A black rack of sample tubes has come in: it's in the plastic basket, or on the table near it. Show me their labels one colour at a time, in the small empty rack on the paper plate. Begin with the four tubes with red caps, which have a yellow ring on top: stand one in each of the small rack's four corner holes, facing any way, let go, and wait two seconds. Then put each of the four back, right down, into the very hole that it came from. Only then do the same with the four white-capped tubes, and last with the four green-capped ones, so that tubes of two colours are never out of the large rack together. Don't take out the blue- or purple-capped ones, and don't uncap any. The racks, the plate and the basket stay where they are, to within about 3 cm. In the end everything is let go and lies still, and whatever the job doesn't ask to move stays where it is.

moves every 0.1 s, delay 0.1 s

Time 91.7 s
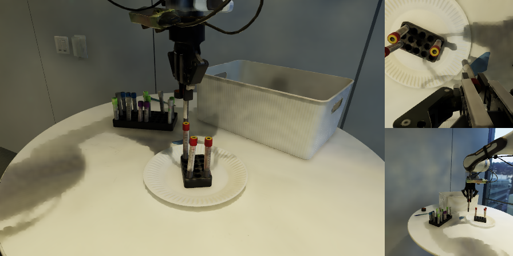C526 R492546394500600500447500585016e425460296

R481501532499498500490
R480502534500497500490
R476502539500496500490
R480501532
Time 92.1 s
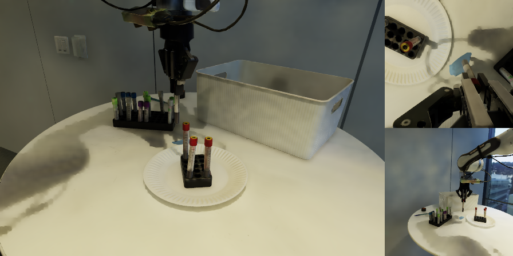C526 R487546403500600499443500582016e426460301

R480502534500497500490
R479502536500497500490
R477501539501496500490
R481501532
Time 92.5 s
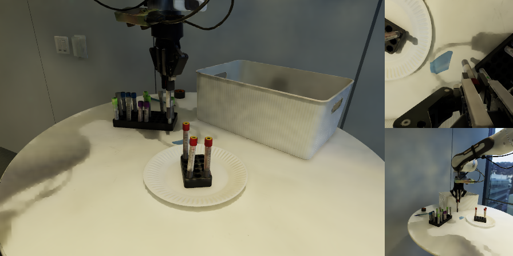C526 R481547412500600499438501578016e427460307

R483503529500498500490
R486504525
R486504523500500500490
R487503521
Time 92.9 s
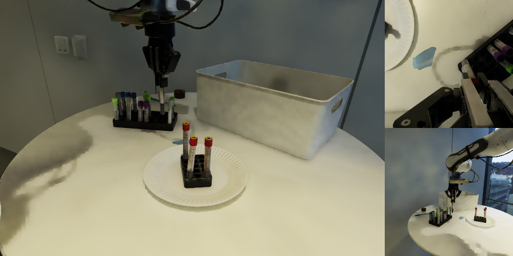C526 R476548421501600499433501575016e428461312

R488503518501501501490
R491504513
R494507508
R495508506
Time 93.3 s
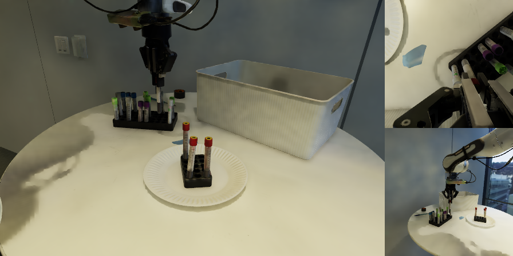C526 R474549424500600499432501574016e428462316

R495510506
R495510506
R495509506
R495507505
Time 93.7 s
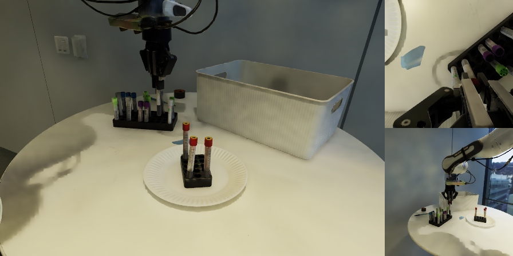C526 R474551425500600498432501574016e428462317

R495504504502502500490
R495503504502502500490
R495502504502502500490
R496502502
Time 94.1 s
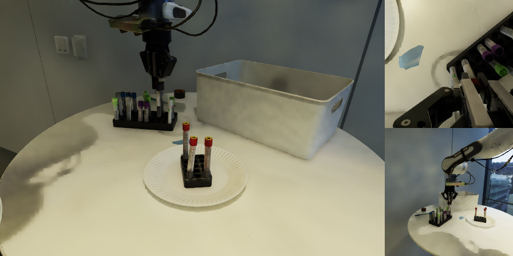C526 R474552426500600499432501574016e429462317

R498503500
R499502499
R500501498
R501499498
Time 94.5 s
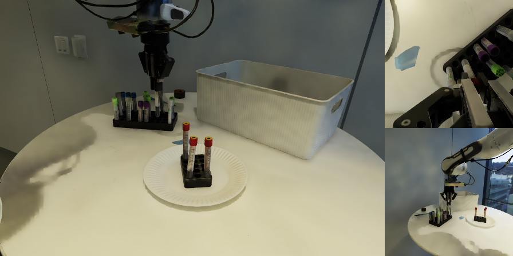C526 R473553426500600499433500575016e428462317

R501498498
R501498498
R500498498
R499498499
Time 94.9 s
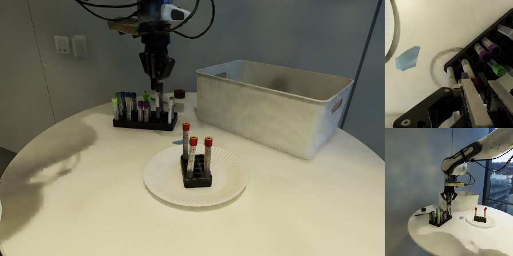C526 R473553426500600499434500575016e428462317

R499498499
R499499499
hold
hold
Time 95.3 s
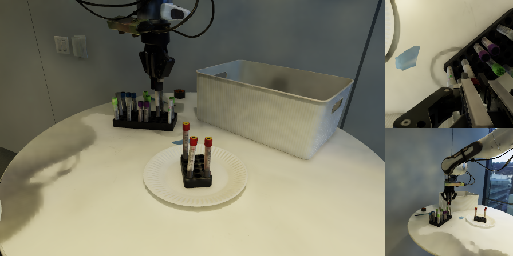C526 R473552426500600500434500575016e428462317

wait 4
R500503499
R499505499
R499507499
R499508499
R500509500
R500509501
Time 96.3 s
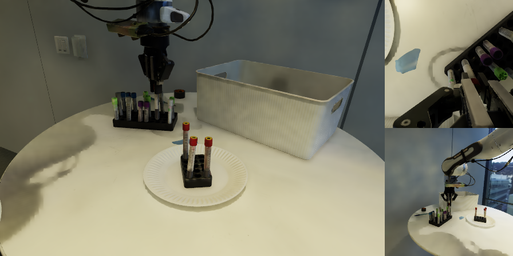C526 R472554425499600499434500575016e428462317

R500506501
R500504502
R501502502
R501501502
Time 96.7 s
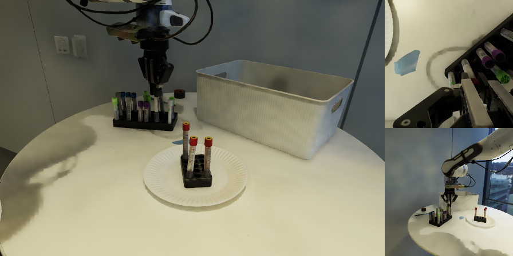C526 R472556425499600499434500575016e428462317

R501500502
R501500502
R501500502
hold
R500504501
R500507501
R500508501
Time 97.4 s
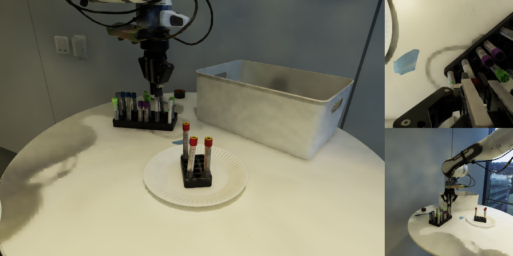C526 R472556425500600500434500575016e428462317

R500509501
R500510501
R500510501
R501510501
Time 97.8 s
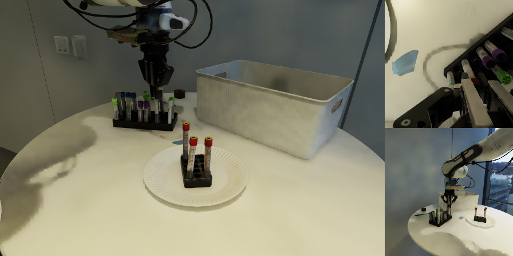C526 R472558425500600500434500575016e428462317

R501510501
R501508502
R501506502
R501504502
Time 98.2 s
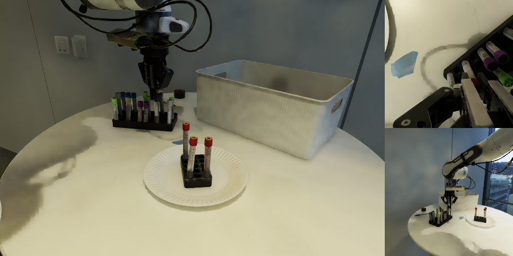C526 R472559425500600500434500575016e428462317

R501504502
R501504502
R501503502
R501502502
R501501502
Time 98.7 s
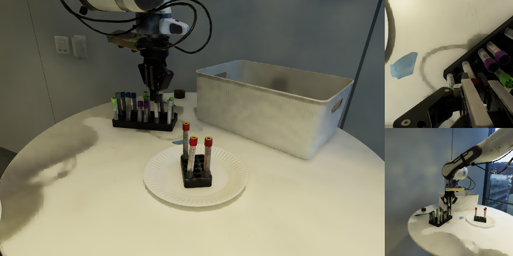C526 R472561425500600500434500575016e428463318

R501499502
R501498502
R501498502
R501498502
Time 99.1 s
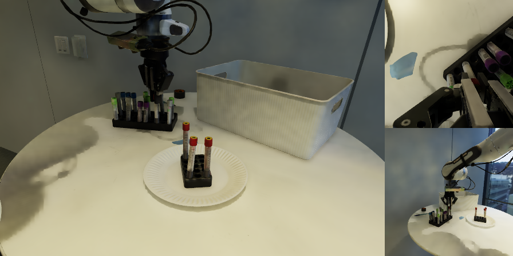C526 R472561425500600500434500575016e429463318

hold
hold
hold
hold
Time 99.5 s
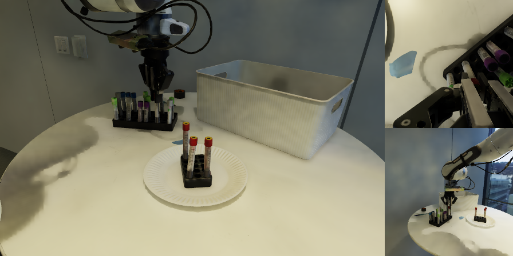C526 R472561426500600500434500575016e429463318

R500500499500500500515
R500500499500500500515
R500500499500500500515
R500500499500500500506
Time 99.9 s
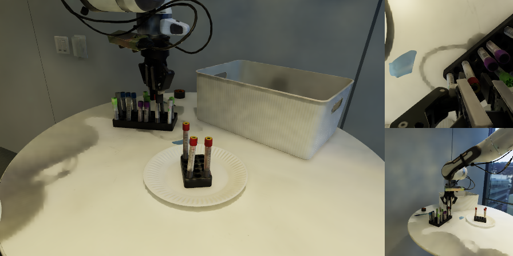C526 R473561426500600500434500575031e429463318

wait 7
R499494498
R499488497498500500500
R499480497
R499474497
